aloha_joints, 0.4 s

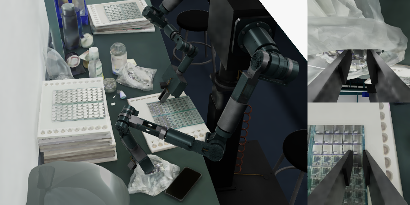R joints -48 83 -2 -109 10 97 87, 293 -91 39, 52 6 -85, 14 -99 1, 16. L joints -113 -80 115 -87 -36 116 -53, 428 346 37, -32 -14 -94, 37 -93 1, 24. Camera 579 1542 1306, -12 -78 -61, -99 15 0
[-1.969, -1.404, 2.013, -1.513, -0.620, 2.033, -0.922, 0.31, -0.839, 1.443, -0.040, -1.903, 0.178, 1.698, 1.519, 0.20]

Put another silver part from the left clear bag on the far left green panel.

[-1.970, -1.402, 2.013, -1.514, -0.619, 2.034, -0.924, 0.13, -0.840, 1.443, -0.041, -1.905, 0.178, 1.696, 1.514, 0.39]
